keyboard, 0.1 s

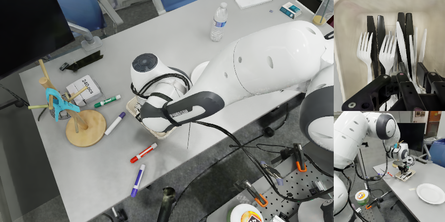R -63 789 369, 0 100 0, -71 0 -70, 23. Camera 827, 0 89 45, 100 0 0

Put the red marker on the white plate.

> r4 s1
